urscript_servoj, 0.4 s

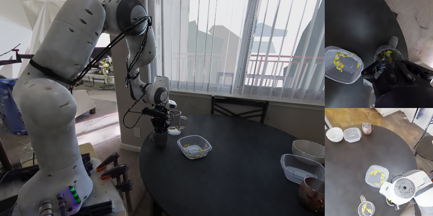R joints 11 36 11 -123 -10 156 10, 510 212 84, -3 2 -100, -33 94 3, 15. Camera 21 -518 611, 53 76 -38, 82 -57 1
servoj([0.1835, 0.6220, 0.1853, -2.1456, -0.1767, 2.7309, 0.1774])
rq_move(213)

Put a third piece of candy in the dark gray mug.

servoj([0.2272, 0.6354, 0.1413, -2.1405, -0.2006, 2.7649, 0.2232])
rq_move(255)
